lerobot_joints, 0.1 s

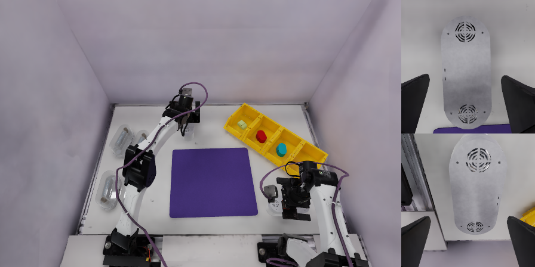R joints -9 66 56 -81 -10 -99, 162 -334 134, -1 17 -98, 100 1 -1, 94. L joints -22 135 122 -31 -15 -16, 578 115 125, 74 -1 -67, 0 -100 2, 90. Camera -83 6 989, 55 3 -84, 4 -100 -1
{"right_j1.pos": -9.0, "right_j2.pos": 66.3, "right_j3.pos": 55.7, "right_j4.pos": -81.2, "right_j5.pos": -10.2, "right_j6.pos": -99.1, "right_grip.pos": 100, "left_j1.pos": -21.9, "left_j2.pos": 134.5, "left_j3.pos": 122.0, "left_j4.pos": -31.3, "left_j5.pos": -15.3, "left_j6.pos": -15.9, "left_grip.pos": 95}

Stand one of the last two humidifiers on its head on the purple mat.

{"right_j1.pos": -9.0, "right_j2.pos": 66.3, "right_j3.pos": 55.7, "right_j4.pos": -81.2, "right_j5.pos": -10.2, "right_j6.pos": -99.1, "right_grip.pos": 100, "left_j1.pos": -22.6, "left_j2.pos": 135.3, "left_j3.pos": 122.2, "left_j4.pos": -30.8, "left_j5.pos": -18.0, "left_j6.pos": -16.4, "left_grip.pos": 96}
